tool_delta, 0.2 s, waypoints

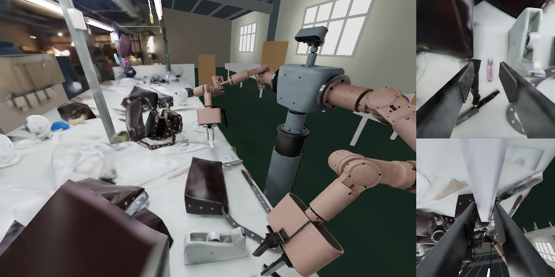R 13 494 905, 7 80 -59, 100 -2 9, 24. L 140 500 226, -54 84 -11, -20 0 98, 38. Camera 652, 0 48 88, 100 1 0

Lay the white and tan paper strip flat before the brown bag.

R426527553497499496476 L497500501500499502501
